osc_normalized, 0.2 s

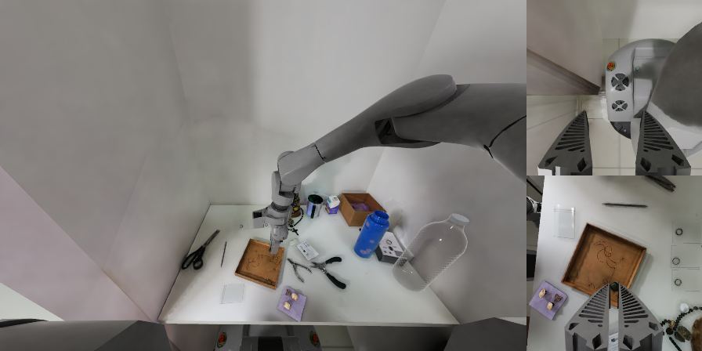R 287 -15 41, -1 8 -100, 100 10 0, 17. L -53 224 -292, 18 0 -98, 0 -100 0, 119. Base. Camera -114 23 631, 87 0 -50, 0 -100 0

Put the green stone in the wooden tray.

[-0.019, 0.009, -0.053, 0.000, 0.005, 0.000, 0.78, 0.000, 0.000, 0.000, 0.000, 0.000, 0.000, -0.99, 0.000, 0.000, 0.000]
